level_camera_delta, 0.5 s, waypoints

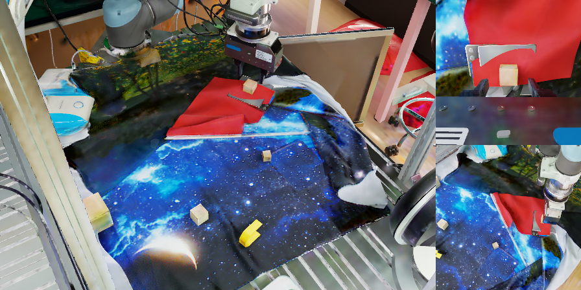R 91 855 1010, 0 100 0, -87 0 50, 56. Camera 930, 0 75 66, 100 0 0

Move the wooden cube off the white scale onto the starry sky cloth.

R499535501500500500499
